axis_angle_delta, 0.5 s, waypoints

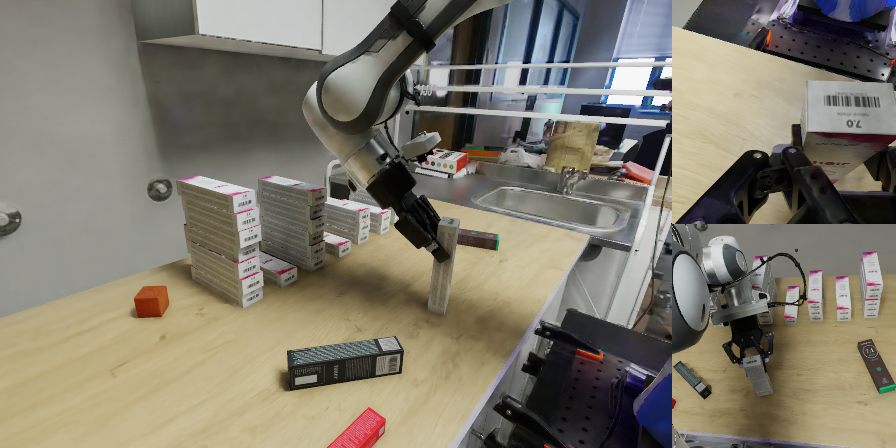R 364 29 113, -67 -22 -71, -30 95 0, 45. Camera 135 569 365, 62 -70 -35, -75 -66 2

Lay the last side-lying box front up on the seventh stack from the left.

position: 0.6 -0.6 2.5; rotation: 0.36 0.05 0.93 0.1; gripper: 0.6
